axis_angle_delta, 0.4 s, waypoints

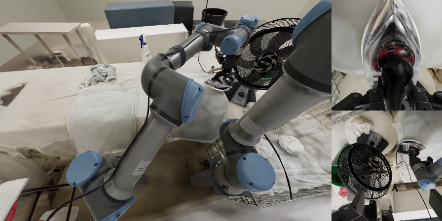R 261 -538 721, 47 3 -88, -3 100 2, 87. L 570 -369 179, 6 -8 -99, 99 11 5, 31. Camera -49 3 660, 57 3 -82, 3 -100 -1

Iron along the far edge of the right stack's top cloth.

right gripper: 8.8
left position: -0.6 -1.1 -0.3; rotation: 0.07 -1.00 -0.03 0.3; gripper: 0.0
